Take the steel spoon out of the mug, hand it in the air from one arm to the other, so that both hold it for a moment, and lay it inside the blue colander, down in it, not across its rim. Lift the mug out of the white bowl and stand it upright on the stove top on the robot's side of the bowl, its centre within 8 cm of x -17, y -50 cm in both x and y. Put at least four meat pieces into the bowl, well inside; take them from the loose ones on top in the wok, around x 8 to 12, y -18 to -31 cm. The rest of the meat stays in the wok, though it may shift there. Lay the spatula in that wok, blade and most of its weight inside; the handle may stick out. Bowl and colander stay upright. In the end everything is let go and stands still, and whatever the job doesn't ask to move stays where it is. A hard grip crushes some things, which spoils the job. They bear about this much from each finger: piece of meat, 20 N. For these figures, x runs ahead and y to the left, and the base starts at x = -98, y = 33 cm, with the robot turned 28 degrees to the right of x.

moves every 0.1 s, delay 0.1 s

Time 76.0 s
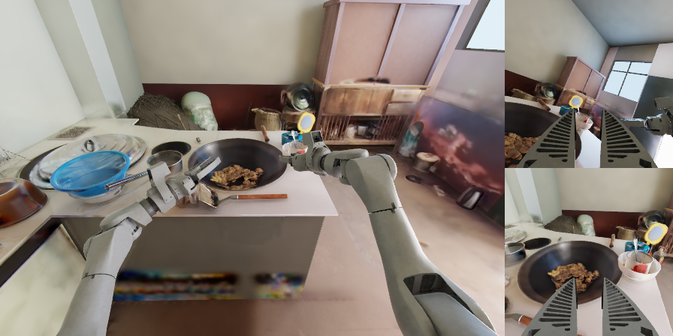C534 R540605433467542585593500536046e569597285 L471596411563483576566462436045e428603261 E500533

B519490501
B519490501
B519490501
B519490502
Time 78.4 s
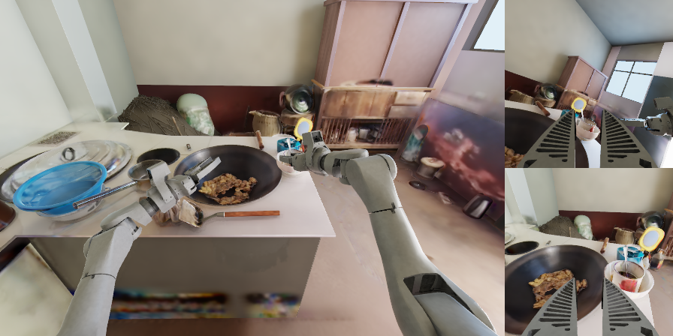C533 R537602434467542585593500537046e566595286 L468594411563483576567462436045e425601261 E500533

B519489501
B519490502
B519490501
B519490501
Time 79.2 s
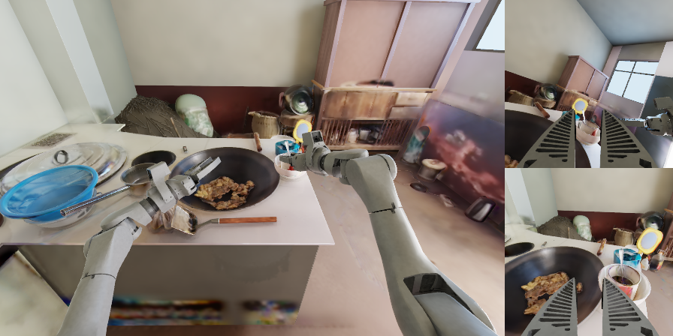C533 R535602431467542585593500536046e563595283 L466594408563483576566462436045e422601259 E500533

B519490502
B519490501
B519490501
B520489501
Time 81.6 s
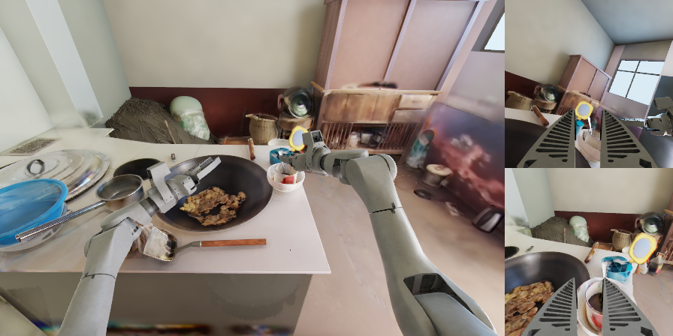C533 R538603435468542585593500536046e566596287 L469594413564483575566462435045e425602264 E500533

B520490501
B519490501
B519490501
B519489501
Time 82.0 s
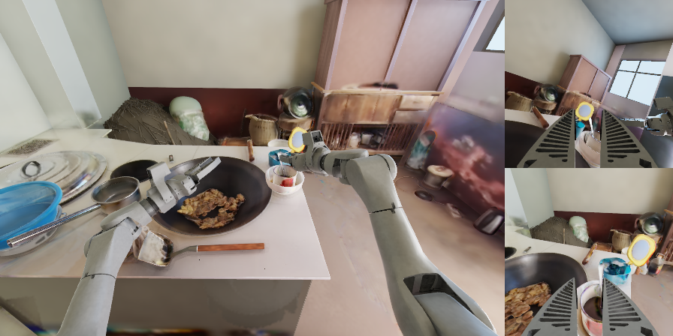C533 R533606434467542585593500536046e562598286 L464597411563483576567462436045e421604262 E500533

B519489501
B519489501
B519489501
B519489501
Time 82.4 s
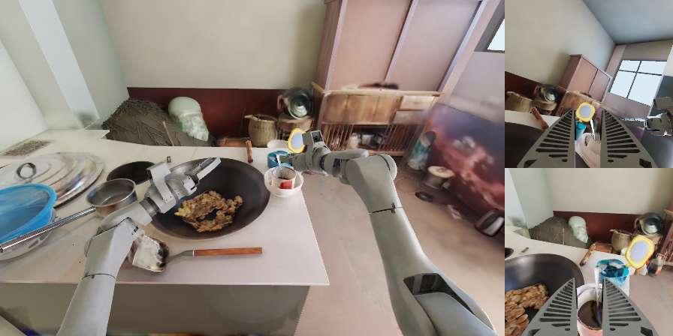C533 R535603432467542585593500536046e563596284 L466595410563483576566462436045e422602260 E500533

B515492501
B510494501
B506496501
hold
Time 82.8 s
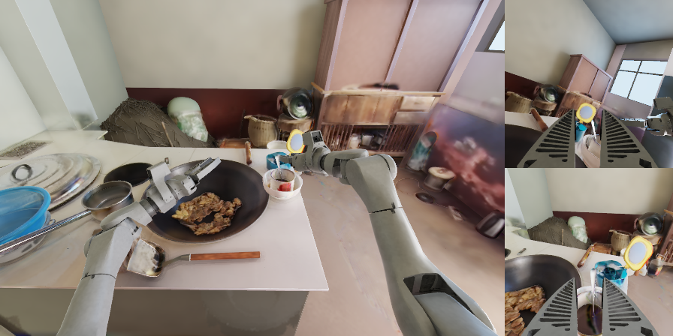C534 R535604432466542584593500537046e565596285 L466595409562483576567462437045e425603258 E500533

hold
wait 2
R497508510
R495516521500501499500
R491525534500502499500
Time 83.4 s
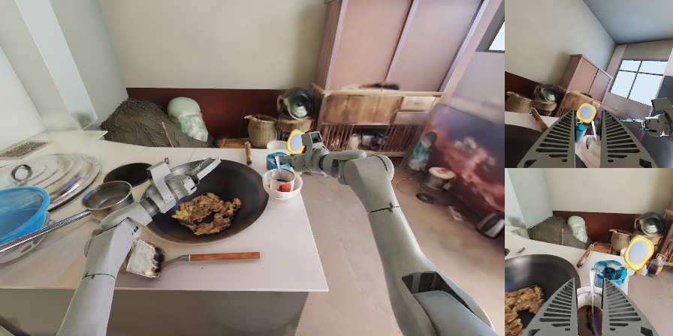C534 R534608436467542584593500537046e564595287 L466595409562483576567462437045e425603258 E500533

R489529542500503500500
R489525540
R488518536
R491510528
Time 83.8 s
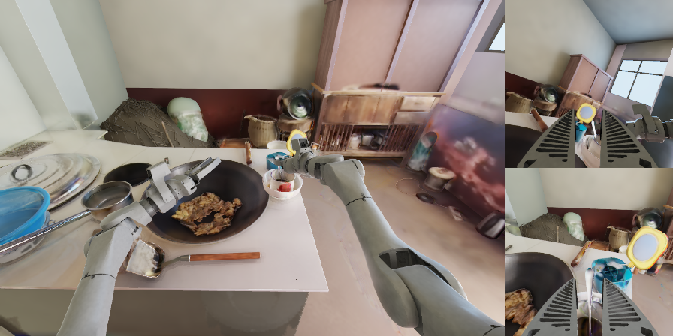C534 R530620451469543585594500535046e558589294 L466595409562483576567462437045e425603258 E500533

R492506521
R495501511501500500460
R497498504500500500460
R498498501500500500474
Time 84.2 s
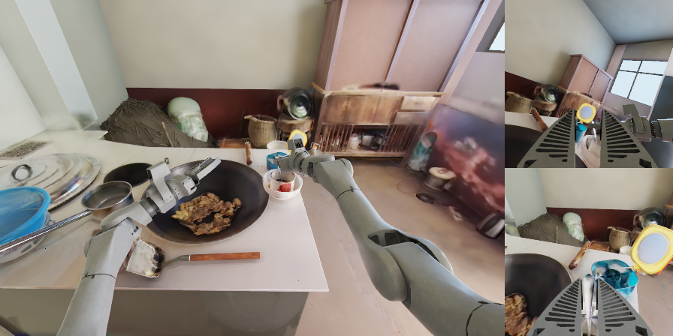C534 R529621456469542585594500535018e556584299 L466595409562483576567462437045e425603258 E500533

R499499500500500500482
R499500500500500500482
R499500500500500500482
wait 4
R499488505
R497477509
R496461514
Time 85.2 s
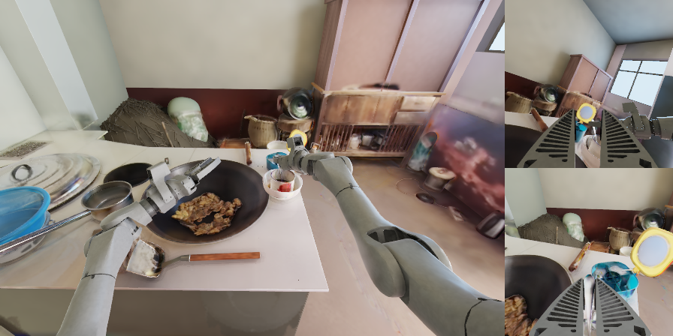C534 R528617458469542585594500534018e555581301 L466595409562483576567462437045e425603258 E500533

R496451516
R496440508
R495435499
R481447488501498506490
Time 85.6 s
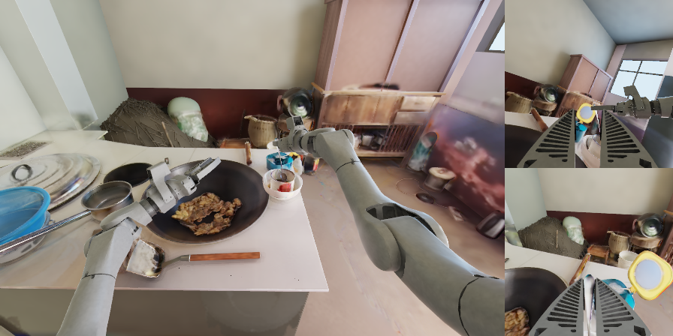C534 R526596461469543585594499534018e554575306 L466595409562483576567462437045e425603258 E500533

R467460480501496511490
R449482470500494515490
R438493465500493517490
R432499463499492518490
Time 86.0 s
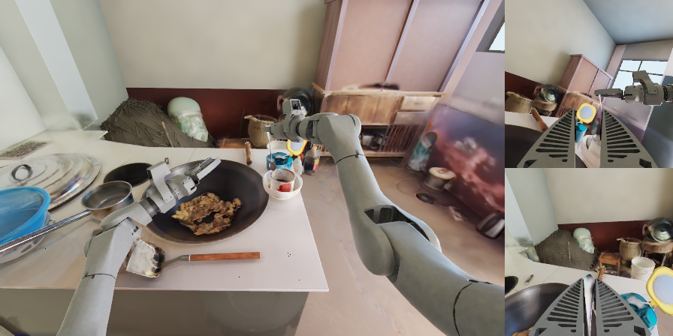C534 R508583451456533583590516541018e549578302 L466595409562483576567462437045e425603258 E500533

R433498464499492519490
R437496466500492518490
R440496468500493517490
R457498476500495513490
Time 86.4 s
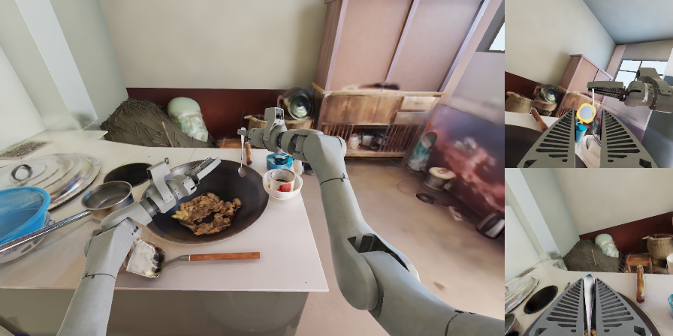C534 R483581438441521578578536550018e541584294 L466595409562483576567462437045e425603258 E500533

R471499483500497509490e497510488
R486500491500498504490e504507494
R500503498
R503502500
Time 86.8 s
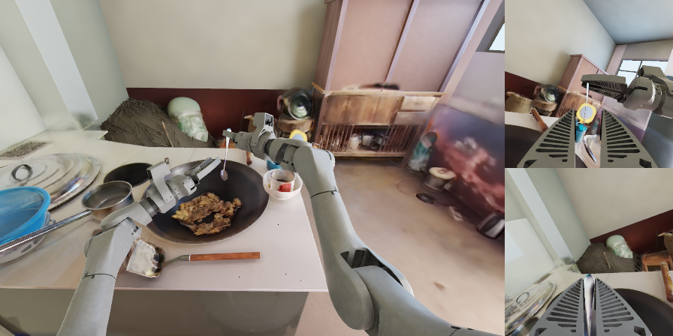C534 R475580434437516576574542553018e539587290 L466595409562483576567462437045e425603259 E500533

hold
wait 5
L505498507501500501500
L510495515502501501500
L518491528504502502500
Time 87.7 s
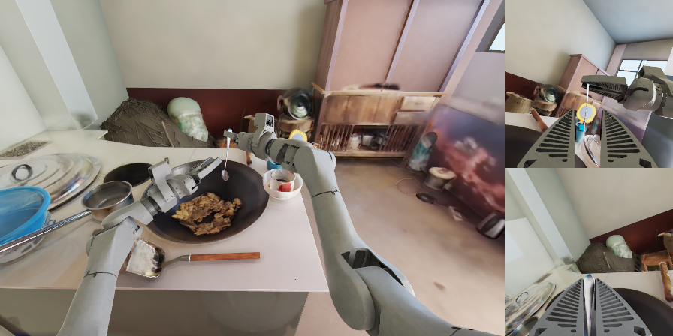C534 R476581434437516576574542553018e539587290 L468595411563483576567463436045e425601263 E500533

L523487536506503503500
L521485533505502502500
L517486527503501501500
L515491519
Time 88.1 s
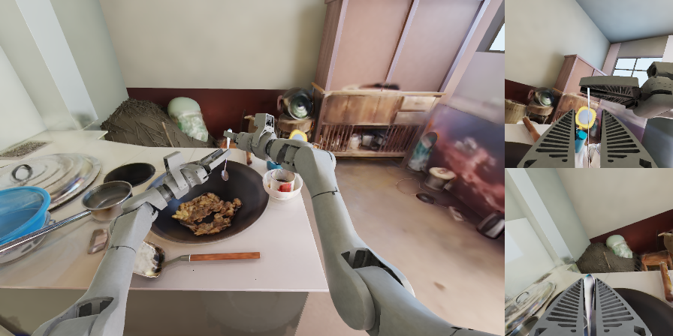C533 R476581434437516576574542553018e539587290 L476592423566481573566468432045e427597275 E500533

L512493514
L507496507501500500460
L502498503501500500460
L501499501500500501476
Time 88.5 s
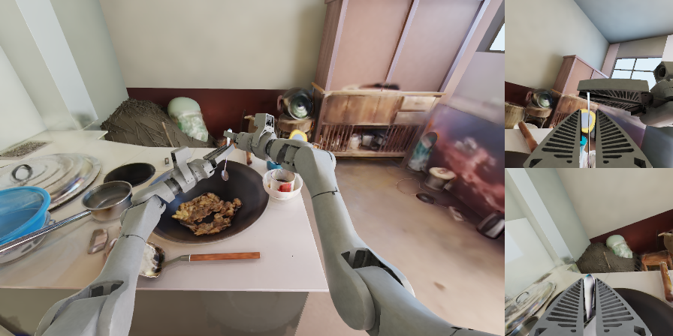C533 R476581434437516576574542553018e539587290 L479590427566480573566468432003e428595280 E500533

hold
hold
hold
hold
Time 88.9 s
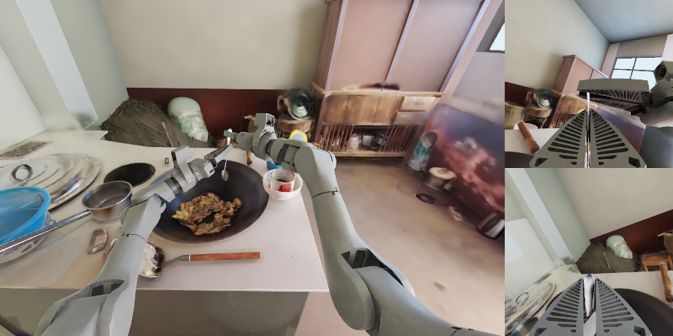C533 R476580434437516576574542553018e539587290 L479590427566481573566469432003e428595280 E500533

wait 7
R499500499500500500530
R499500499500500500530
R499501500500500500525
R499499500500500500505
hold
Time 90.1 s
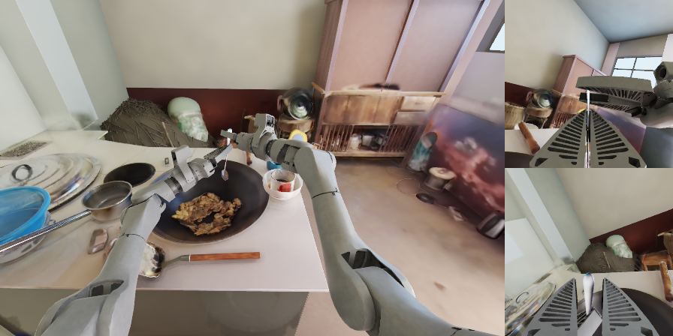C533 R476581434437516576574542553046e539587289 L479590427566481573566469432003e428595280 E500533

R499498500
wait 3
R508497491
R515496481
R524504464500497499500 L489501496499498500497
R528510451501494497500 L479502492497497501497
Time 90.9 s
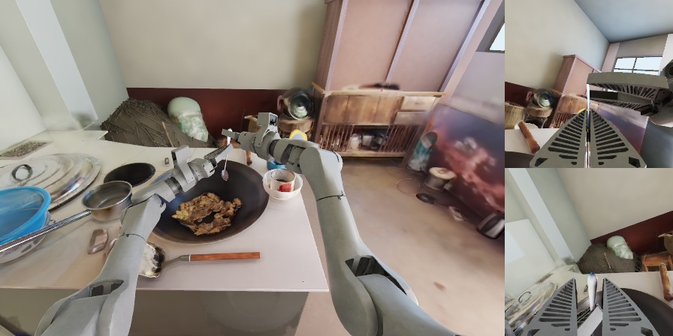C534 R480578426435515574573542555046e544591286 L478590427565481573567469432003e427596277 E500533

R518527444503487493500 L459504486494494503497
R505541442504481490500 L444504481492491504497
R499549443504478488500 L437506477490490505497
R498549445505478488500 L436508475489490506497
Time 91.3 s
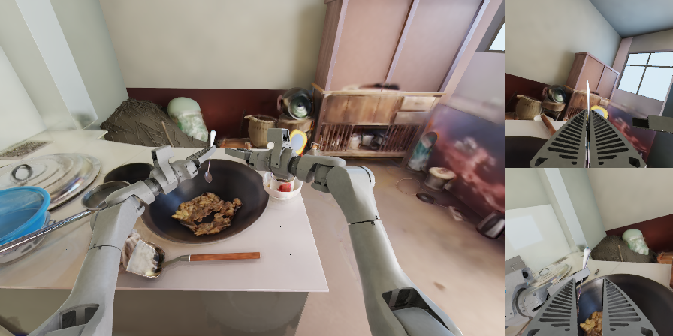C534 R481590403420520557560530574046e559599278 L457591420557493582576466444003e421598266 E500533

R498550446506478488500 L435508475490490506497
R498550447506477487500 L435507475490491506497
R498549447506477487500 L436507475490491505497
R498546448506477488500 L435506476490490505497
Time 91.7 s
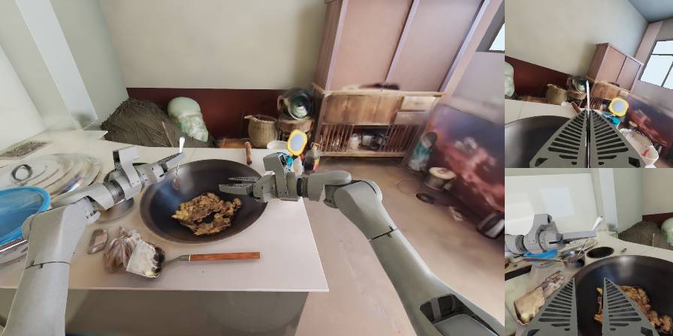C534 R478610379409530530535515592046e576600275 L430593411544509589586466461003e413598254 E500533

R497544448506477489500 L436506476490490506497
R496543449507477489500 L436505476490490506497
R497538454507479489500 L436505476490491505497
R497534458506481490500 L436505477490491505497
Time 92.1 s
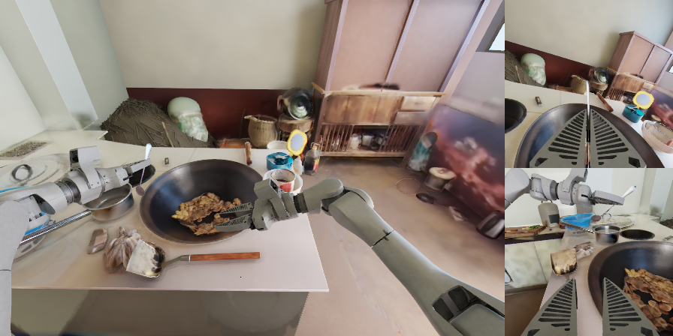C534 R474628356410543502504504600046e583598276 L402596401529526592593469479002e405593248 E500533

R498523471504486493500e512491509 L435504477490490506497
R499515482503491496500e512491509 L434504477490490506497
R504505497503497498500 L433504477490490506497
R503500501 L431505477490489506497
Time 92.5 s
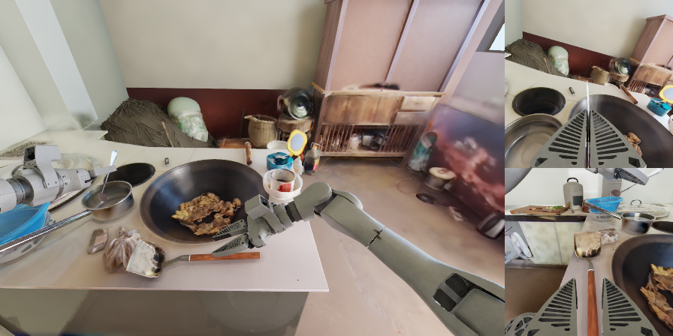C534 R474636347414550491490500600046e586596279 L376597392514540591597475496002e397586244 E500533

R501499501 L431505476490489506497
Re508494505 L431505476490490506497e477469493
Re509493506 L430504476490490506497e477466494
R504499505 L431503476490489506497
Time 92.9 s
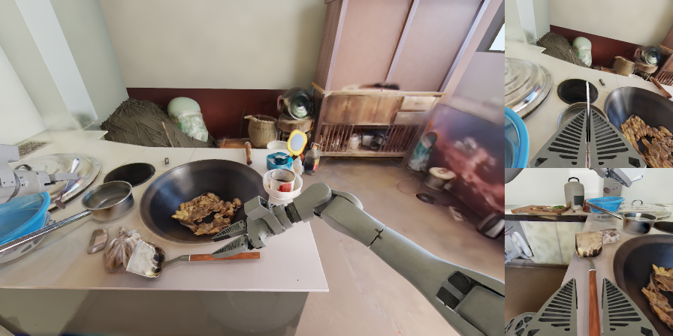C534 R474635347414550492490500600046e588595279 L348600382497553585598484513002e389575243 E500533

L431503476490489506497
L431502476490489506497
L430500476491489506497
Re507494505 L430499477491490506497e487458509
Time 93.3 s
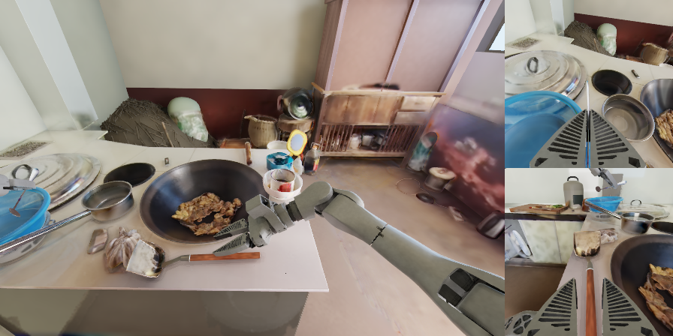C534 R474635347414550492490500600046e589594280 L321603372480564574595495530002e383562245 E500533

Re508493505 L433498479492490506497e489457512
R503499503 L435494480493490506497
L453494486495493504497
L465490491498495503497
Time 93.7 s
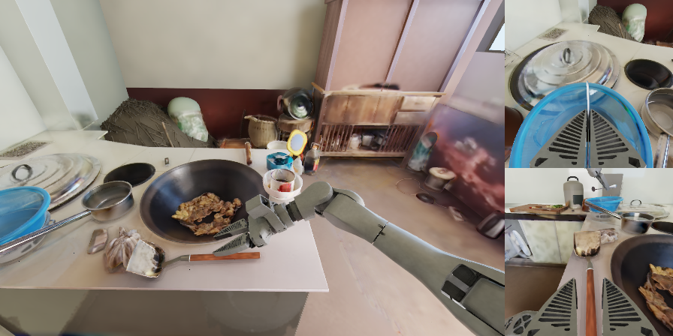C534 R474635347414550492490500600046e590593281 L298605363467571562591506541002e379549249 E500533

L483491498
L494493501
L499497501
L499498501
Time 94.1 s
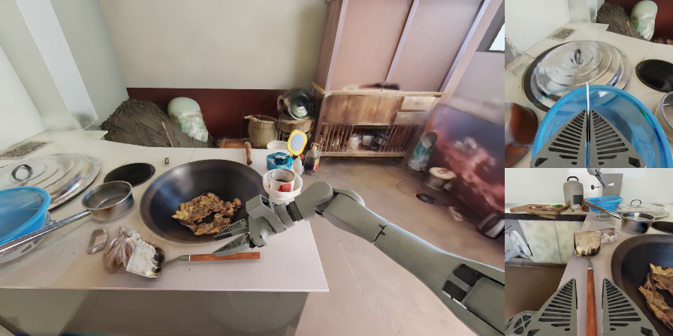C534 R474635347414550492490500600046e591593281 L294603362465571561590507543002e379545251 E500533

hold
hold
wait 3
R493510500 L498512503
R486520500 L496525506
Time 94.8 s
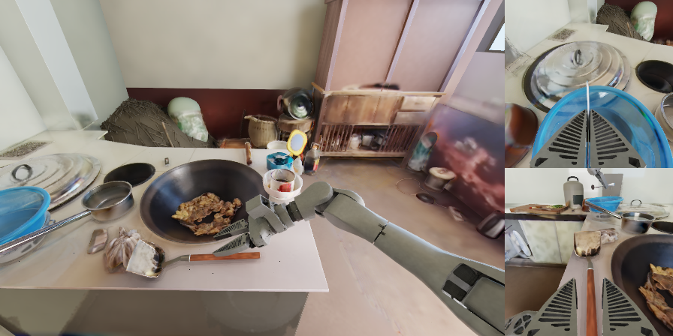C534 R473637347414550492490500600046e589593281 L293605363465571562590507543002e379546252 E500533

R479529500 L496548506
R475534500 L496562505
R481528499 L499562502
R488519500 L501550501
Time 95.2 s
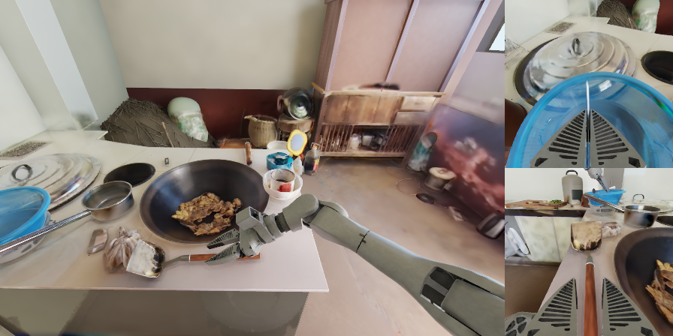C533 R465649347414550492490500600046e583596281 L291626365465571561590507543002e381552255 E500533

R495510500500499500460 L501533501
R498503499500499500460 L501523501
R499500500500499500472 L500511501
R499500499500500500480 L500504500
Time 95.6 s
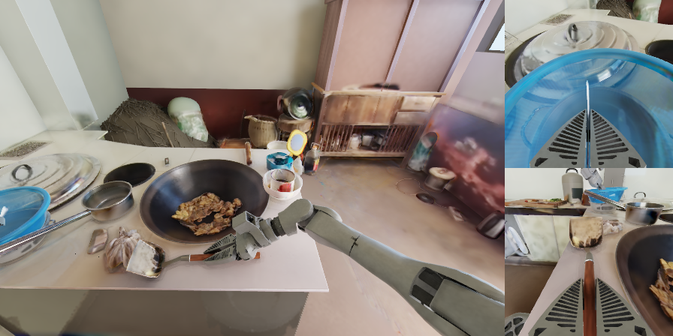C533 R464651347414550491490500599021e580596281 L292636365465571562590507543002e382556257 E500533

R499500499500500500480 L499501500500500500540
R500501499500500500480 L499501499500500500540
R501502500 L500500500500500500540
L500499500500500500530
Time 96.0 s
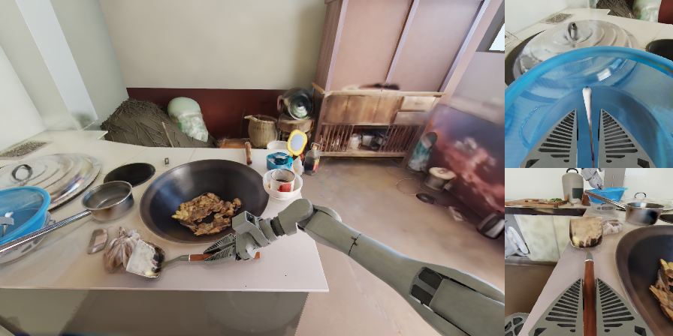C533 R464651347414550491490500599021e580596281 L292636365465571562590507543047e382556258 E500533

L500500499499500500521
L500500499499500500508
hold
hold
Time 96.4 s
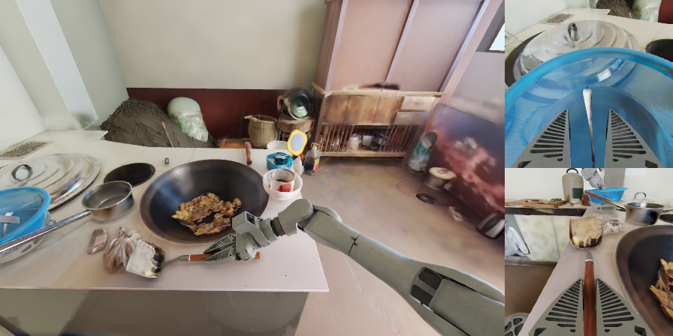C533 R464651347414550491490500599021e580596281 L292636365465571561590507543066e382555257 E500533

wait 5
R500487500 L502490497
R501475500 L503479494
R505465511500505498490 L507461488
R509461521500510495490 L510448484
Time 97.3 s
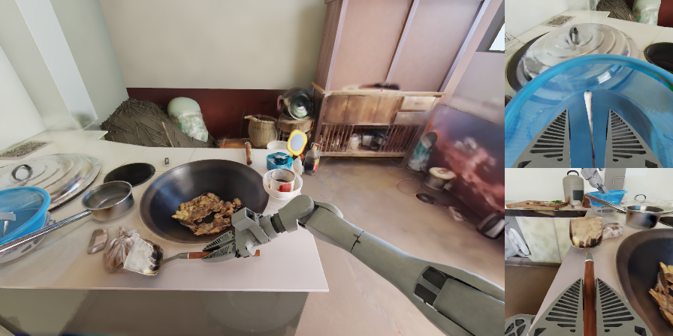C533 R464644348414551493492500600021e582595282 L293626363465570562590506544066e381554253 E500533

R516475537501518491490 L519445485497502501500
R522491547501523488490 L526446489495504502500
R526500552500526487490 L535459501491507503500
R526501554501528486490 L542471512489509503500
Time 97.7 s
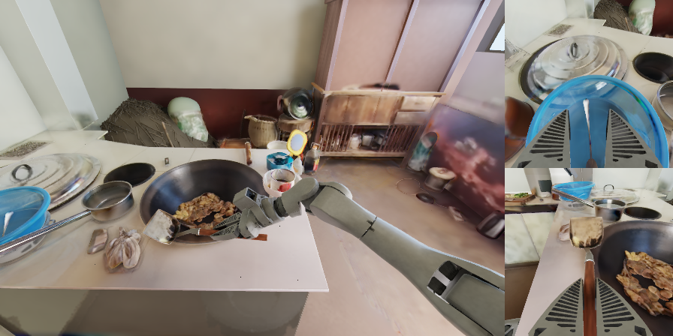C534 R473639366425563518523499597021e583594284 L302607359467574558592511538066e379548247 E500533

R524500555501528486490 L539480519491508503500
R522498554501527487490 L534486522492508503500
R517497545501523489490 L529493522493507503500
R512497536501518492490 L524491522495506502500
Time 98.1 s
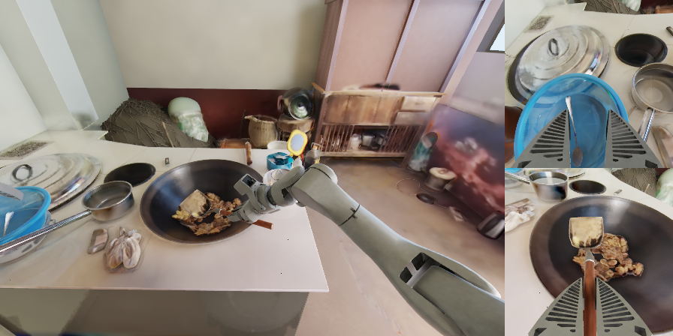C533 R484640388451575544557489582021e570594288 L317605366470582549595520525066e379539254 E500533

R507496526501513494490 L522493520496505501500
R506496519501509496490 L519491519498504501500
R505496518500509496490 L517493517498504502500
R509497521500510495490e499479525 L518496516497504501500
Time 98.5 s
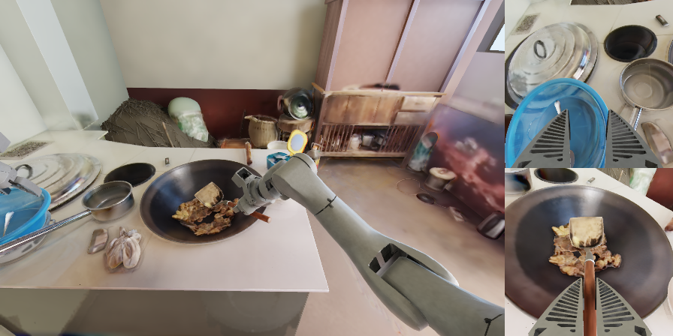C533 R485641395462578550567486573021e559591292 L325607371471585545596524517066e380534262 E500533

R518500535502514492490e482478522 L516494515497504501500
R519502543503517491490 L513489517499503501500
R504517535501513494490 L514491517499504501500
R495527531501509496490 L515493516498504501500
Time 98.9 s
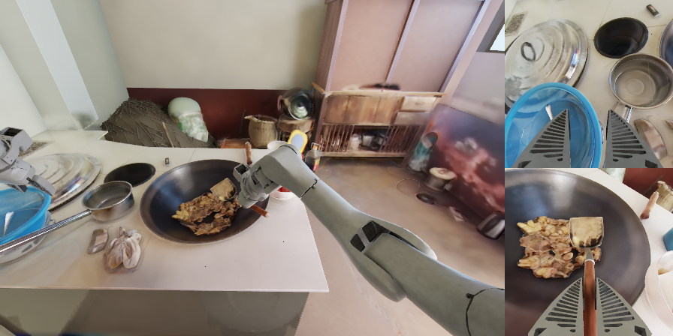C533 R492646409482580557579477557021e551584297 L331608376472587541596526510066e381529268 E500533

R494533525501505498490 L517496516497504501500
R492533519e484486506 L518492519498504501500
R495524511e492491504 L521492520498504501500
R499513508 L523494521497505501500
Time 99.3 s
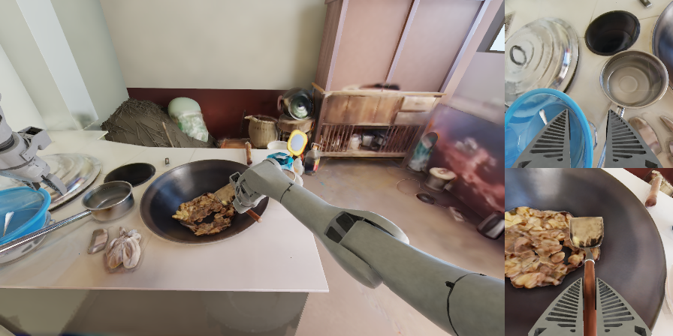C533 R491661415487581558581475554021e543580299 L337611379472589535596529502066e384525276 E500533

R498503505 L529494525496507501500
R499498503 L536498528493509501500
R500496503501500499520 L547504531491513502500
R500496503501500499520 L555507536490517502500
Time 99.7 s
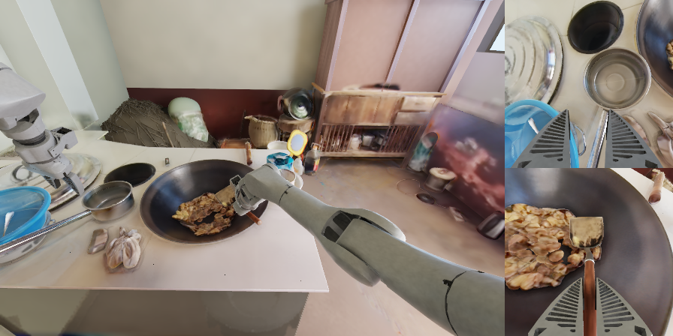C533 R490663416486581558581475553021e542579299 L349614386473593526594531487066e392520290 E500533

R500496503501500500518 L562517532488521501500
R501496503 L565520530487523500500
R501498502 L564528521488525499500
L563533514489527498500
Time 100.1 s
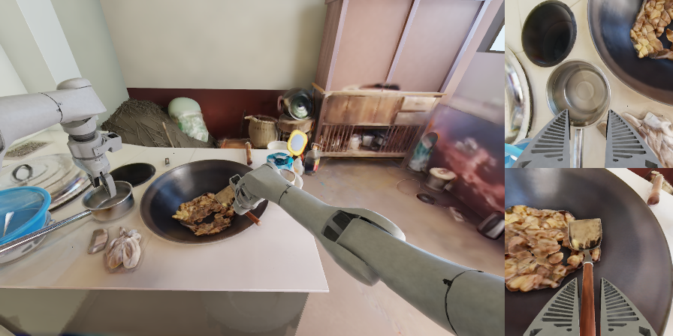C533 R490662416486580558581475553038e542579299 L373624395479597515585526454066e406520305 E500533

L556542498489528496500
L553548488490529494500
L542546480492526493500
L532543476493523493500e490510493
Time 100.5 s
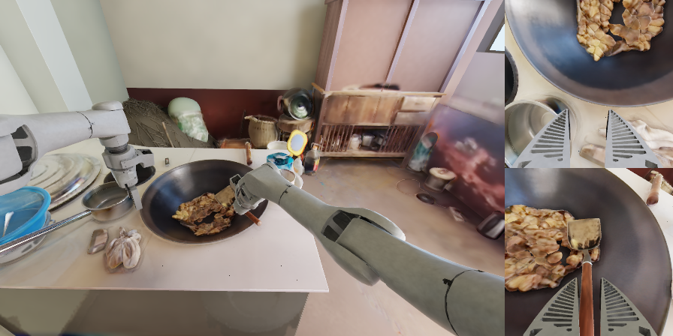C533 R490662417487580558581475553038e542579299 L393640392491599508562512423066e410524308 E500533

L520531480496516495500e493505495
L516517490499510495500
L509506496500505497500
L505504498
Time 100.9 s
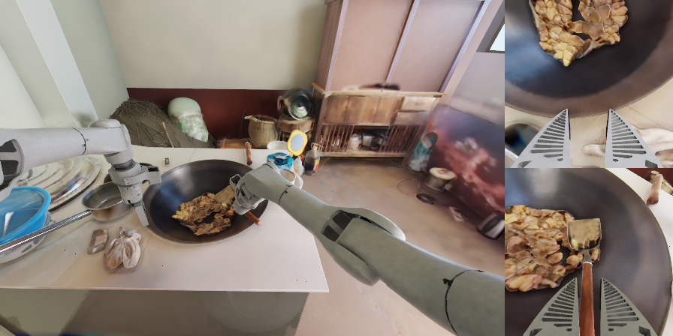C533 R490662417486580558581475553038e542579299 L398649386497600505550506414066e407527306 E500533

L504502500
L504502500
L504502500
L504502500
L503501500
hold
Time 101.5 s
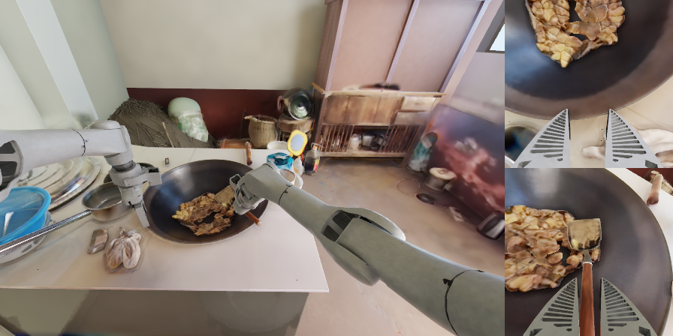C533 R490662417486580558581475553038e542579299 L399650386497600505549506413066e406527306 E500533

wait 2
R502489497
R503478495
R508465490
R510455486
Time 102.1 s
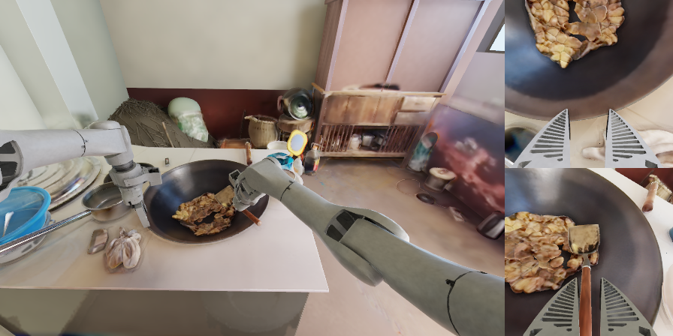C533 R490652415486580559581475553038e544580300 L399650386497600505549506413066e406527306 E500533

R511459488499499499500
R511469490
R513472495498498500500
R517470501499498500500
